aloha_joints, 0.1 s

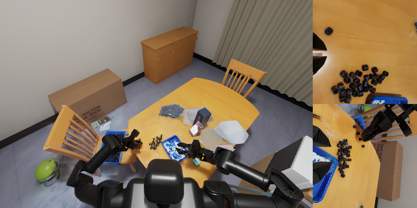R joints -47 -98 64 -147 -71 11 8, 343 -129 174, 46 76 -47, 86 -52 0, 26. L joints -30 58 -26 -126 72 73 5, 434 172 44, 41 -43 -81, -71 -71 2, 10. Camera -62 22 1109, 67 1 -75, 0 -100 -1
[-0.521, 1.005, -0.455, -2.199, 1.256, 1.274, 0.089, 0.10, -0.819, -1.719, 1.119, -2.567, -1.248, 0.195, 0.137, 0.28]

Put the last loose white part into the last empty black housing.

[-0.616, 1.111, -0.653, -2.244, 0.953, 1.093, -0.348, 0.09, -0.819, -1.719, 1.119, -2.567, -1.248, 0.195, 0.137, 0.28]
